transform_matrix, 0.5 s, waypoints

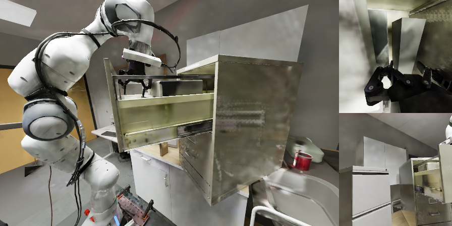R 168 -132 627, -5 29 -96, -80 56 21, 80. Camera -173 -558 651, 81 54 -23, 55 -84 -5
matrix: -0.595 -0.802 -0.053 0.168 -0.778 0.558 0.288 -0.132 -0.201 0.213 -0.956 0.627; gripper: 0.080

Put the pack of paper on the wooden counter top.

matrix: -0.589 -0.807 -0.038 0.159 -0.782 0.558 0.278 -0.125 -0.203 0.193 -0.960 0.590; gripper: 0.078
